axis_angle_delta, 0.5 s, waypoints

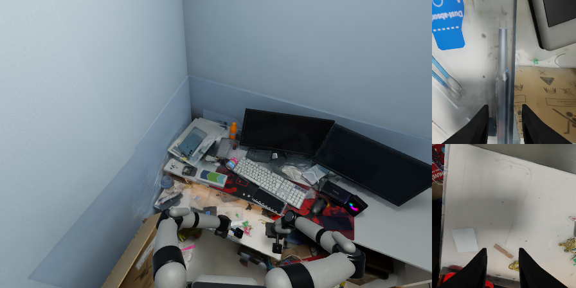R 326 -269 98, 0 -1 -100, 9 100 -1, 26. L 353 -8 17, 0 1 -100, -95 32 1, 28. Camera -56 48 1259, 65 1 -76, 5 -100 3

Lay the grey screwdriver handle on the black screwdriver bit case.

right position: 0.0 0.0 0.0; rotation: -0.17 -0.46 0.87 0.8; gripper: 2.7
left position: 0.0 -0.3 -0.4; rotation: -0.95 -0.24 -0.19 0.4; gripper: 2.8
